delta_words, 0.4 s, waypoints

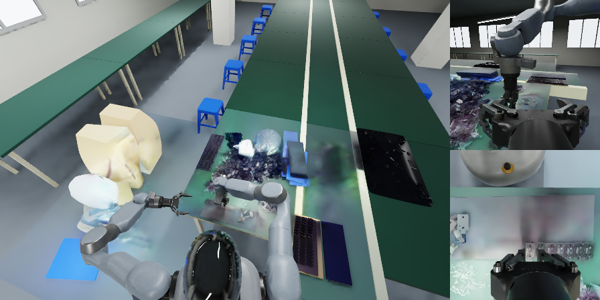R -39 1272 552, 1 100 1, -96 0 28, 21. L -224 1100 485, 99 17 -1, -1 0 -100, 103. Camera 1284, -1 77 64, 100 2 0

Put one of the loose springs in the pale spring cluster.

R right 1 up 11 tipaway 0 close 2 L right 0 tipaway 0
